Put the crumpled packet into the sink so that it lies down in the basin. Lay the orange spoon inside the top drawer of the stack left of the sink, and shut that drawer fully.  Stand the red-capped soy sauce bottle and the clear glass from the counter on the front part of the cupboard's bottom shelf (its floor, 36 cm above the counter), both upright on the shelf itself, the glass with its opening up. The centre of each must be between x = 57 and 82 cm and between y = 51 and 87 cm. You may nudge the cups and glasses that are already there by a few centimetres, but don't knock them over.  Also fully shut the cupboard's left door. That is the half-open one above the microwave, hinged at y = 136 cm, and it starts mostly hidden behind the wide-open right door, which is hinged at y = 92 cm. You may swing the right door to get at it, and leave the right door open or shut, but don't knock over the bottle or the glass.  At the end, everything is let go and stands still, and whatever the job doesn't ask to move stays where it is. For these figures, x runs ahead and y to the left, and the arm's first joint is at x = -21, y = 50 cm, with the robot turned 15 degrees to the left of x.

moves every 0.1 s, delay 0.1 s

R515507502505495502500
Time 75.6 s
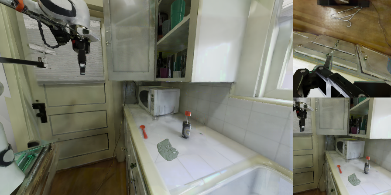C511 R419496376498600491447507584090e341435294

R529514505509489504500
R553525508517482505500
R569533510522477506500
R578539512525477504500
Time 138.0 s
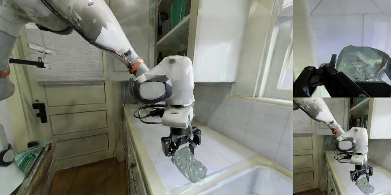C511 R537571317516599502596484521076e427446326

R549508423494505499490
R550514422493504500490
R551518422493504500490
R551526424493502500490
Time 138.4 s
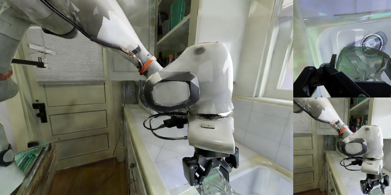C511 R547571293519598496597482517076e434452320

R551532425493501500490
R549544430493499501490
R548554434492498502490
R543566445492495503490
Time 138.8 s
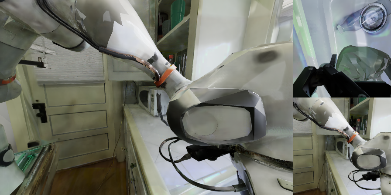C511 R556580270520598489597482517076e444465313

R540575455493493504490
R533581468493490505490
R528583477493487505490
R522579486493486505490
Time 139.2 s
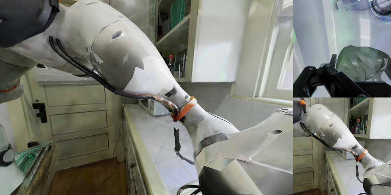C511 R562597258517597486596486523076e451482307

R517574491493485505490
R514563495494487504490
R512555497495489503490
R511542498496492502490
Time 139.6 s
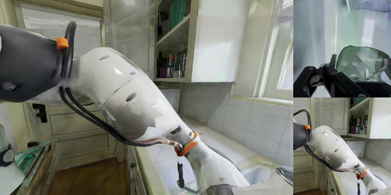C511 R564618256515597484594491534076e455501304

R510533498497494501490
R509523499497496501490
R507517499497497501490
R506512500497497502490
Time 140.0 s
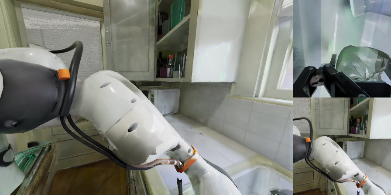C511 R565626255516597483592491538076e455511302

R504509500498498502490
R503507501498498502490
R502507500498498502490
R501507501498498502490
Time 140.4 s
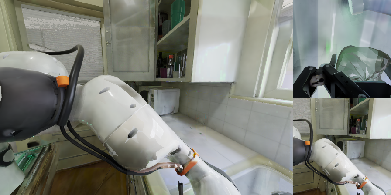C511 R566627255517597483592491539076e454514301

R500507501498498502490
R502505501
R505501501
R506498501
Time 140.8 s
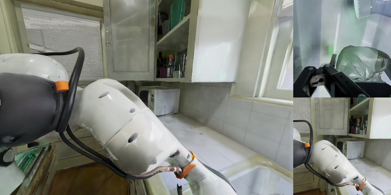C511 R565630255515597482591494541076e454515301

R505496501
R503497501
hold
hold
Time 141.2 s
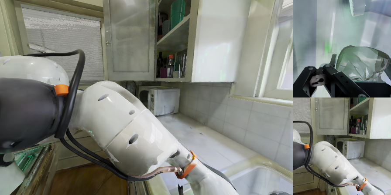C511 R567629255515597482591493541076e454517300

hold
hold
hold
hold
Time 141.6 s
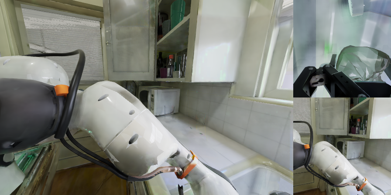C511 R567629255515597482591493540076e454517300

hold
R499500500500500501514
R499500500500500501514
R497486503500500501513
R496471506499499500508
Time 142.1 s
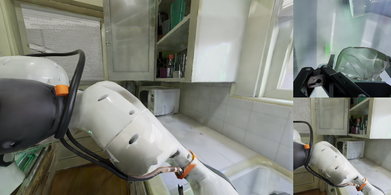C511 R566629255515597482591494540090e454515301

R491450518498490504500
R485432529497481508500
R474421544497472513500
R462417554498467517500
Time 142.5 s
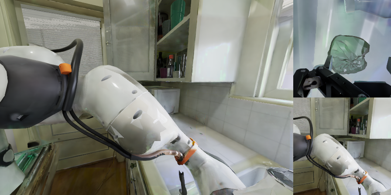C511 R568618259515597480587497549089e455506304

R448421561500465518500
R439426564501464518500
R431433564503465517500
R426438564503465516500
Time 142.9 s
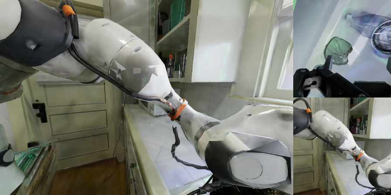C511 R562595275507598481566510574089e452483312

R422442564504466514500
R420445563504465513500
R417448563503465512500
R416450563503464511500
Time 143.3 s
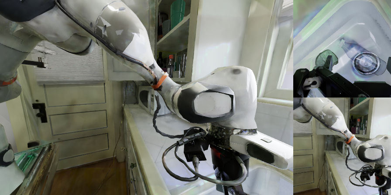C511 R546578297499599484533516593089e440459319

R415452563502464509500
R414454562501463508500
R413457561500463507500
R413459560500463506500
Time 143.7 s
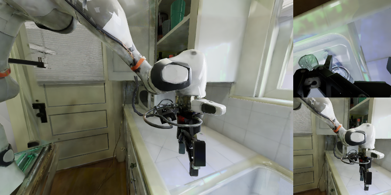C511 R527565318496598483498517598089e424443323

R413461558499463504500
R414462557498463503500
R414464555496463500500
R415465554496463499500
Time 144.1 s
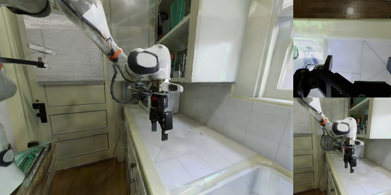C511 R508554338500598478463520591089e406433323

R415466553495464496500
R415467552494464494500
R416467551494465491500
R417468550494465489500
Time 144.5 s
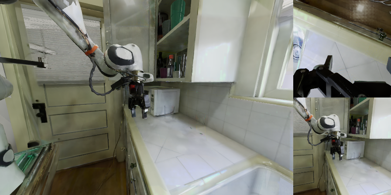C511 R487544358514595473436529571089e387427321

R419469549495467485500
R420469548496469482500
R421470548499471479500
R423471548501473476500
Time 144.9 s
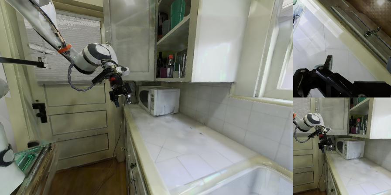C511 R469536375534590473423543547089e370425316

R425471548505475474500
R426470547509476473500
R428469547514479473500
R430468547518481473500
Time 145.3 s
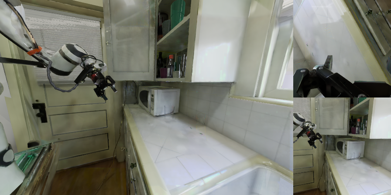C511 R447526394562578488427562529089e352428307

R433466548525484475500
R435465550530487477500
R443464552537492482500
R450462554541496487500
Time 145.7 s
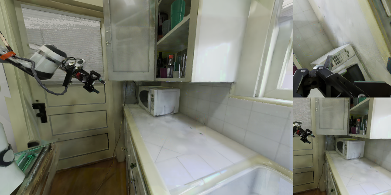C511 R427515413580558516441573535089e337435299

R466463556544502494500
R478462560546505499500
R492464564546509504500
R501466567546512507500
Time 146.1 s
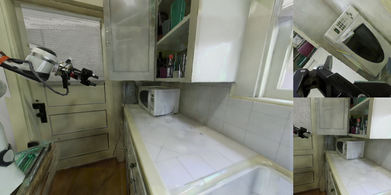C511 R414503433585537537448551569089e323445305

R507470567543513508500
R510474567541514508500
R508481556534512506500
R506486545527510504500
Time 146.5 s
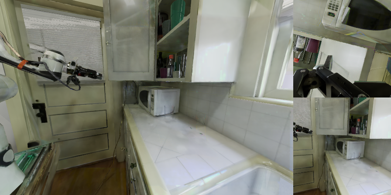C511 R417495451589527538457514589089e315451321

R503491527517506502500e490518529
R500494513510504501500e493512514
R499496504505502501500
R499497500503501501500
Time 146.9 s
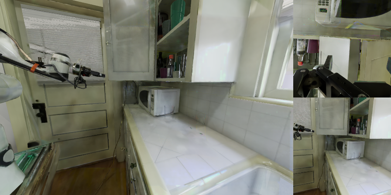C511 R418493458590523537461502592089e314454330

R500498499
R500498499
R500498499
R500498499
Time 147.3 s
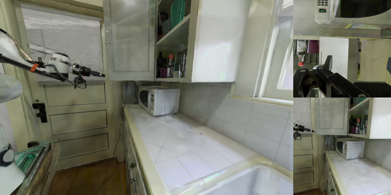C511 R418493458590523537462500592089e314454331

R501498499
hold
hold
hold
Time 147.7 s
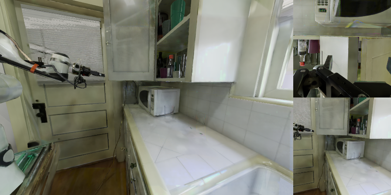C511 R418492458590522537462499593089e313455330

hold
hold
hold
hold
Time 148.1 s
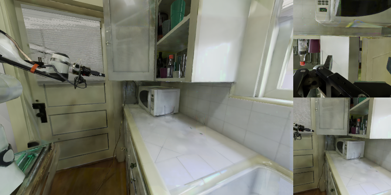C511 R418492458590522537462499593089e313455331

hold
hold
R513501498
R527501497
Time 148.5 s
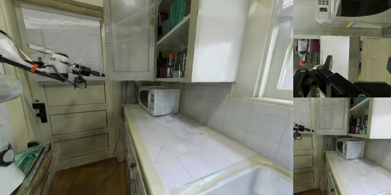C511 R418492458590522537462500593089e313455331

R540501495
R548500494
R537499490499500499500
R524499486499501498500
